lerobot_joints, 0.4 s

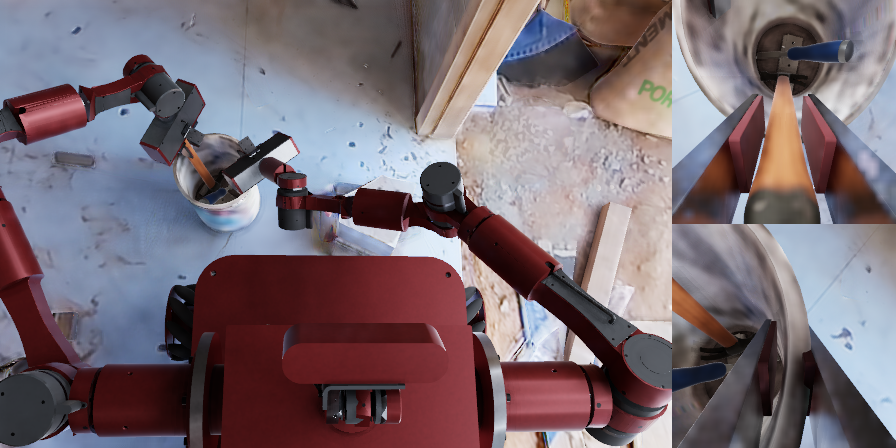R joints -29 124 -23 -35 -137 -40 -119, 541 196 196, 50 40 -76, 62 -78 -1, 10. L joints -7 62 30 -84 -110 61 66, 524 309 266, -9 -13 -99, -91 41 3, 23. Camera 21 61 1479, 26 -6 -96, -1 -100 6
{"right_j1.pos": -28.7, "right_j2.pos": 124.0, "right_j3.pos": -23.0, "right_j4.pos": -35.0, "right_j5.pos": -136.6, "right_j6.pos": -39.8, "right_j7.pos": -119.1, "right_grip.pos": 11, "left_j1.pos": -7.0, "left_j2.pos": 62.3, "left_j3.pos": 30.4, "left_j4.pos": -84.4, "left_j5.pos": -109.6, "left_j6.pos": 61.3, "left_j7.pos": 65.5, "left_grip.pos": 25}

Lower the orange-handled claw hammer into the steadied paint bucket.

{"right_j1.pos": -28.7, "right_j2.pos": 124.0, "right_j3.pos": -23.0, "right_j4.pos": -35.0, "right_j5.pos": -136.6, "right_j6.pos": -39.8, "right_j7.pos": -119.2, "right_grip.pos": 0, "left_j1.pos": -6.6, "left_j2.pos": 62.4, "left_j3.pos": 30.6, "left_j4.pos": -84.7, "left_j5.pos": -108.9, "left_j6.pos": 60.7, "left_j7.pos": 65.3, "left_grip.pos": 0}
